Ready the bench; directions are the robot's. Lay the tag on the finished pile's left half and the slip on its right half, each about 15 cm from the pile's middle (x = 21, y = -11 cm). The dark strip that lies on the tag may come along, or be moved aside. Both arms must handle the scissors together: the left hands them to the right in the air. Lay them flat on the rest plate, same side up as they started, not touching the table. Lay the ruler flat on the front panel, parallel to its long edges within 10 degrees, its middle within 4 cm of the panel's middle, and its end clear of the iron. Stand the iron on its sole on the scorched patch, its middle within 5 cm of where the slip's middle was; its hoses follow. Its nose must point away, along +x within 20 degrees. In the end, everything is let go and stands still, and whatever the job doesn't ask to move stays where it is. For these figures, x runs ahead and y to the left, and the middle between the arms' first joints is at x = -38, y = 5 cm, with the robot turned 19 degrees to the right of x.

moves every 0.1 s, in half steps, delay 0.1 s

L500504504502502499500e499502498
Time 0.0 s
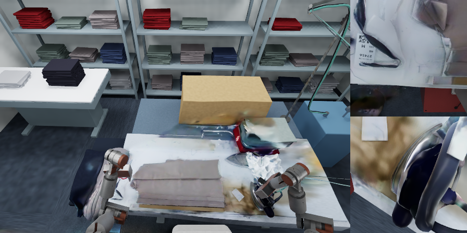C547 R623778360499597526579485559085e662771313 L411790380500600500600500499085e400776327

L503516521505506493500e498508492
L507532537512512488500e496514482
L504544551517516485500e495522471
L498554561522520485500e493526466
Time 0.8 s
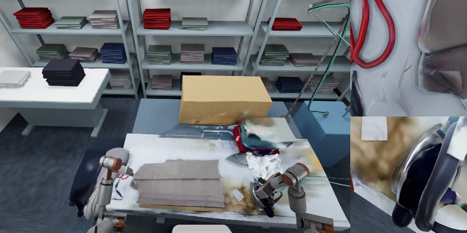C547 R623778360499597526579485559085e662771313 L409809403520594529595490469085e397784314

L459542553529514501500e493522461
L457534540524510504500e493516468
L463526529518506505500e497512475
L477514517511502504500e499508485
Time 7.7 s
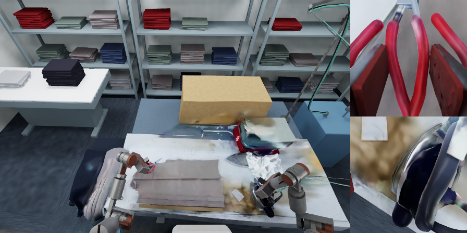C547 R623778360499597526579485559085e662771313 L462806413547586520543497410028e411777327

L704446444504594500490e558414585
L668448435504588500490e556412575
L633452434503576501490e552414562
L596460441502560504490e545424547
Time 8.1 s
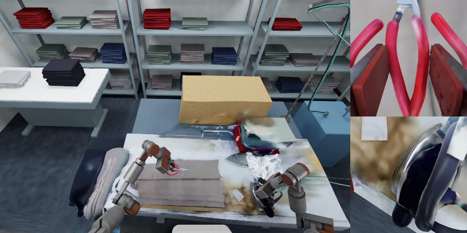C547 R623778360499597526579485559085e662771313 L500796399550586488477500403028e422760342

L561472455502544504490e533442533
L533484476501526502490e519466517
L512494492500508500490e507488505
hold
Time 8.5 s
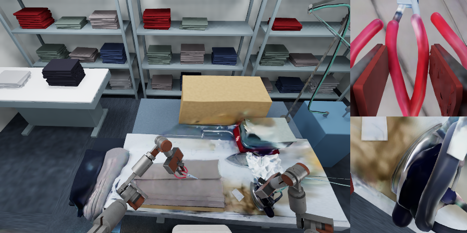C547 R623778360499597526579485559085e662771313 L508792393545587478457500410028e428751348

hold
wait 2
R485502510501498502500e494500505
R440506533502490508500e476502520
R384512560503480516500e452502539
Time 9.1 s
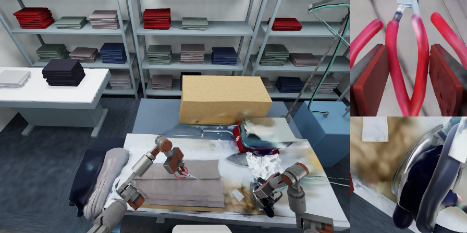C547 R618779363496596526578487562085e658771316 L508792393545587478457500410028e428750348

R333514578504472522500e432500552
R295512581503468525500e415492563
R269510573505466524500e404486568
R257512558506466522500e400478565
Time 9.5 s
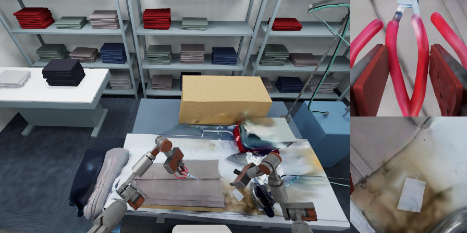C547 R576782380473593525563497578085e643769327 L508792393545587478457500410028e428750348

R265514542507470519500e402472560
R291512527507476514500e411470549
R328512516505480511500e421470540
R372510510505486506500e442474528
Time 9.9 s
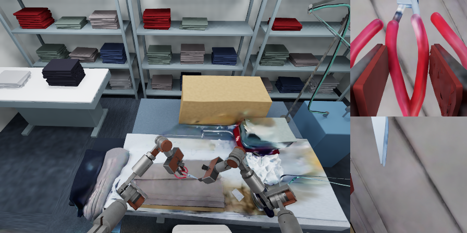C547 R530785387457588522547501588085e625764338 L508792393545587478457500410028e428750348

R427506504504492503500e466484516
R473500500e489494505
hold
hold
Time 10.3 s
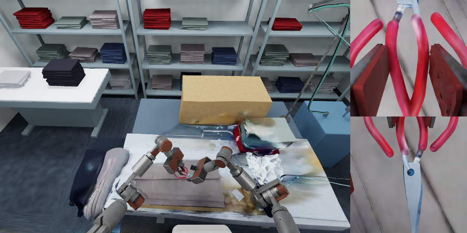C547 R520786387455587522544500590085e618762341 L508792393545587478457500410028e428750348

hold
hold
R500504500500500500460
R499510503500500500460
R498512501500500500469e482526480
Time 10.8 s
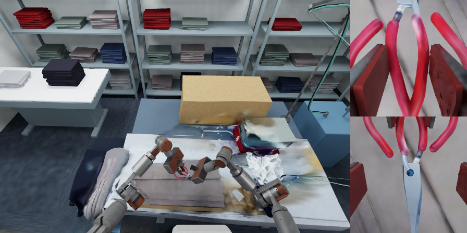C547 R520786387455586522544500590049e618763340 L508792393545587478457500410028e428750348

R498508501500500500484e475530476
R497510499500500500494
R500508500
R500506500
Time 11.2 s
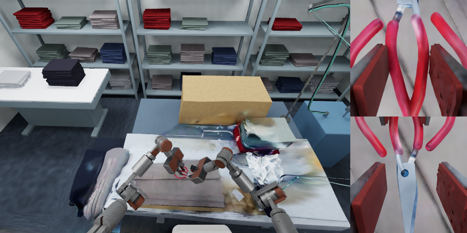C547 R521788388455587523544499590035e615766338 L508792393545587478457500410028e428750348

R500506500e481522483
R498506501e476524478
R496508497
R499504498
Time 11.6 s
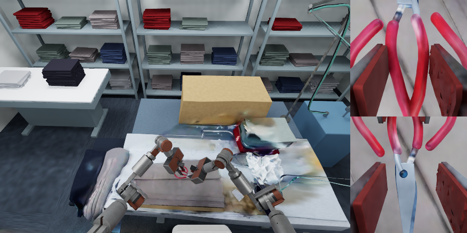C547 R520790388455586523544499590035e613769335 L508792393545587478457500410028e428750348

R500504500
R500506500e487514486
R500504500e483516484
R497504499
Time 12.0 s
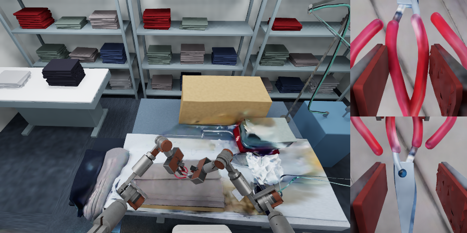C547 R520790389455586523544498590035e611770334 L508792393545587478457500410028e428750348

R498506501
R500506500
R500504500
R500504500e487514486
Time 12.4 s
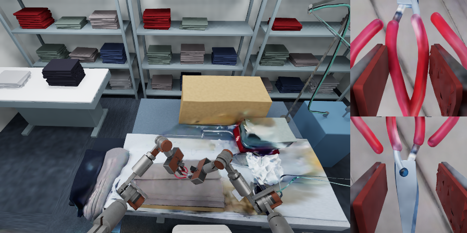C547 R520791388455587523544499590035e610771333 L508792393545587478457500410028e428750348

R500504500e484514485
R498504496501500502465
R499502498501500502465
R500500500500500500484
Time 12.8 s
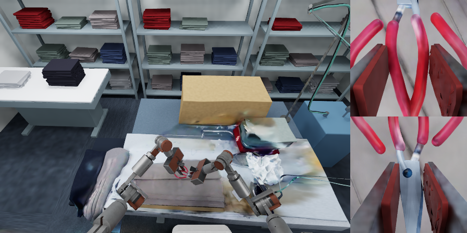C547 R520792388455586523544499590016e608773331 L508792393545587479457500410028e428750348

R500500500500500500485
R500500500500500500485
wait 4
L500500500500500500514
L500498500500500500511
L500500500500500500505
hold
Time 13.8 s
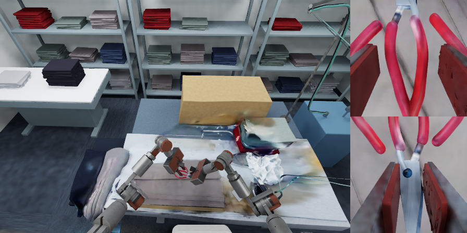C547 R520792388455586523544499590016e608773331 L509792393545586478456500410040e428750348

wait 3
L489482505
L479464508
L462454509
L444452509e448474516
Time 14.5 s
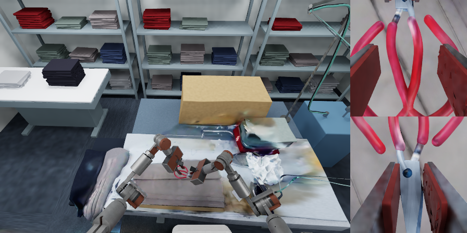C547 R520792388455586523544499590016e608773331 L504786394545586478456500410039e424748350

L429450510500500500523e435472518
L419446512500500500523
L429450510500500500507
L442458508
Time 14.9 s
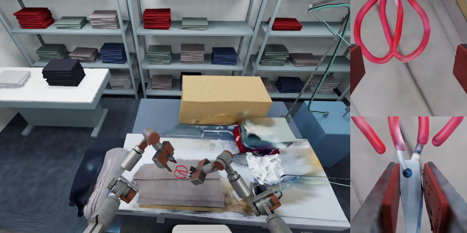C547 R520792388455586523544499590016e608773331 L489775396545586478456500410062e414743352

L469478504
L492494502
hold
hold
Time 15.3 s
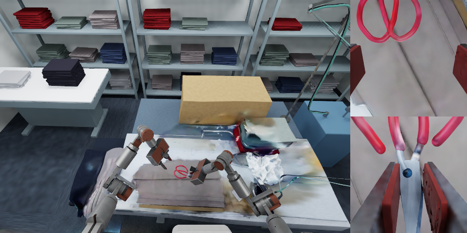C547 R520792388455586523544499590016e608773331 L485772397545586478456500410062e411741353

R503500505500502500490e498498501
R509502518497510499490e497496504
R517502536496522500490e494494505
R528504553494532501490e492492506
R538506566493540499490e491490509
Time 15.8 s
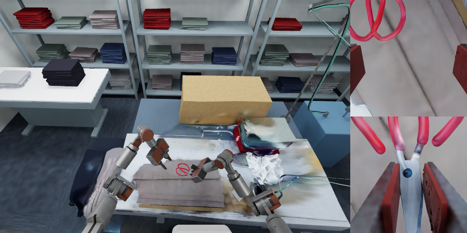C547 R524794395459587527557502582016e607772332 L485772397545586478456500410062e411741353

R547508575493548499490e488486512
R557510581491554500490e488484512
R567512585489560501490e485482514
R575516584489566501490e485480514
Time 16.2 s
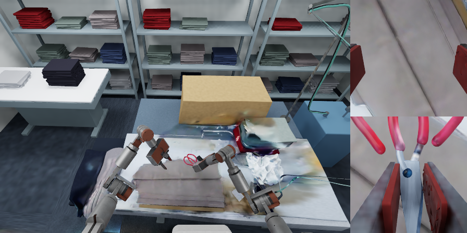C547 R537796413473590535586507550016e605769334 L485772397545586478456500410062e411741353

R585518579489570501490e483480515
R592520571490570498490e483478515
R594524562492572497490e483478515
R597526554493572499490e483476515
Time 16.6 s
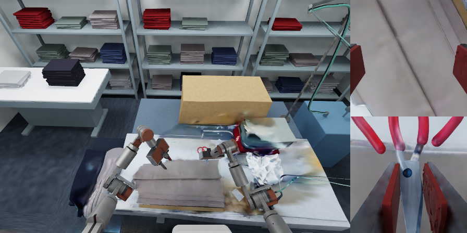C547 R558801429494593537600508495016e601765337 L485772397545586478456500410062e411741353

R598528542494570496490e482476513
R594528530495570494490e480474514
R589526519497566495490e482474513
R585524510498562492490e484476512
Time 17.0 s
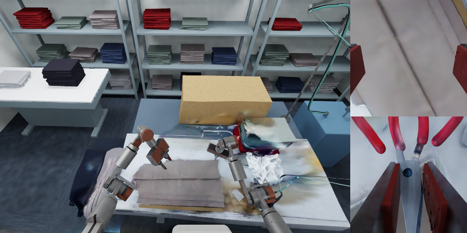C547 R579808436516594531582505444015e598760340 L485772397545586478456500410062e411741353

R579524502497558490490e484474512
R571522495500554491490e485476511
R564520489502548490490e486480509
R555516489503542488490e486480509
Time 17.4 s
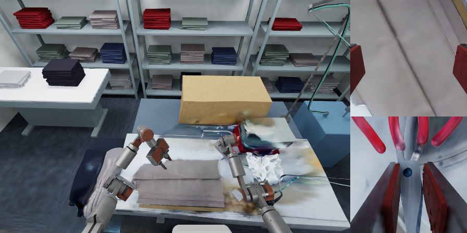C547 R596813435534592520551500414015e594755342 L485772397545586478456500410062e411741353

R548512488503538488490e486480509
R539508488504532489490e488482508
R530506488503524492490e491488504
R523506489503518492490e493490503
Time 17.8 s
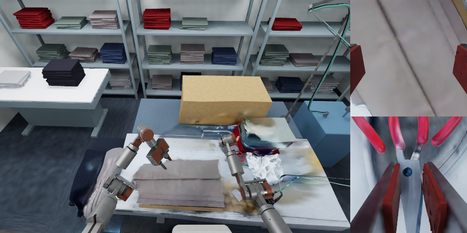C547 R605815432546588512528499404015e592751344 L485772397545586478456500410062e411741353

R516504492502514495490e496492502
R507502497501506497490e497494504
Re500498500
hold
